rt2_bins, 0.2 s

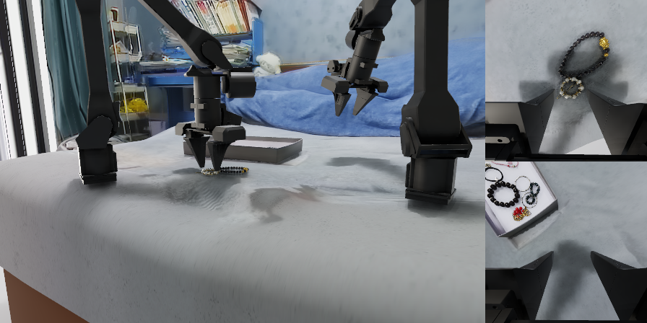R 362 -199 127, 25 23 -94, 67 -74 0, 59. L 117 111 22, 0 0 -100, -58 -82 0, 51. Camera -605 -127 172, 96 21 -19, 22 -98 -1

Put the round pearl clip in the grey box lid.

0 128 128 128 128 128 128 79 128 128 124 128 128 128 101
